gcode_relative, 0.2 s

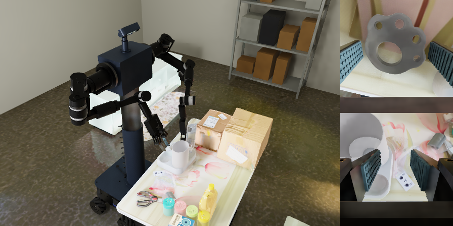R 422 -177 214, 50 5 -87, 10 -100 0, 41. L 373 144 9, 10 4 -99, 37 -93 0, 83. Camera 1215 -1298 1400, -46 68 -56, 83 56 0

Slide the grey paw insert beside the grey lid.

T1 G91 G1 X0.0 Y0.0 Z0.0 A0.0 B0.0 C0.0 S42.4
T2 G91 G1 X-0.7 Y0.1 Z-2.2 A0.0 B0.0 C0.0 S83.8
